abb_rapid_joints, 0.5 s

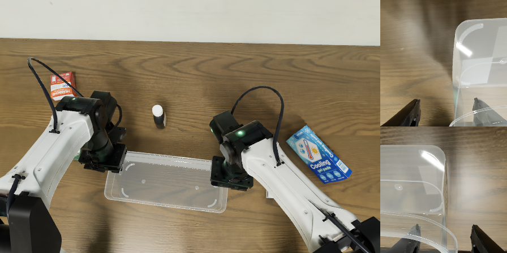R joints 28 105 75 -69 -12 32, 244 -87 79, -24 10 -96, -13 -99 -7, 42. L joints -5 109 79 -77 2 2, 274 223 77, -30 -1 -95, -10 -99 4, 41. Camera 160 4 765, 34 1 -94, 3 -100 0
T_ROB_R: MoveAbsJ [27.8,104.6,75.1,-69.4,-11.5,32.4], vmax, fine, tool0;
T_ROB_R: g_MoveTo 42.0;
T_ROB_L: MoveAbsJ [-5.4,108.8,79.1,-76.7,2.4,2.1], vmax, fine, tool0;
T_ROB_L: g_MoveTo 41.1;

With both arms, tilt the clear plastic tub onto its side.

T_ROB_R: MoveAbsJ [27.9,104.9,73.6,-68.5,-10.4,31.2], vmax, fine, tool0;
T_ROB_R: g_MoveTo 12.9;
T_ROB_L: MoveAbsJ [-5.4,108.6,77.4,-75.7,3.6,0.9], vmax, fine, tool0;
T_ROB_L: g_MoveTo 12.4;
